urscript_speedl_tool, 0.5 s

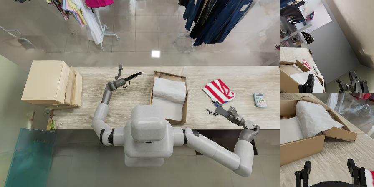R 533 1028 270, -71 32 62, 59 -21 78, 72. L -3 1010 539, 91 -23 35, -7 -90 -42, 69. Camera 1222, 0 94 34, 100 0 0

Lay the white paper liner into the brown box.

speedl(in_tool([0.000, 0.000, 0.000, 0.00, 0.00, 0.00]), a=5) # right
rq_move(0) # right
speedl(in_tool([0.017, 0.024, -0.027, 0.00, -0.01, 0.00]), a=5) # left
rq_move(0) # left
